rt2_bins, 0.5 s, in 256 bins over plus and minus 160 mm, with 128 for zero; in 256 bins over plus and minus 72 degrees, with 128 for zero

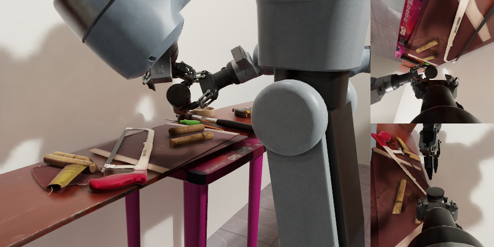R 414 -74 109, 81 37 -46, 57 -30 77, 66. L 378 2 155, 45 -70 -55, 80 59 -10, 93. Camera -256 751 296, 60 -76 -24, -79 -62 0

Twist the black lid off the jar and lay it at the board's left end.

0 129 134 129 126 128 130 195 129 122 128 130 127 125 29
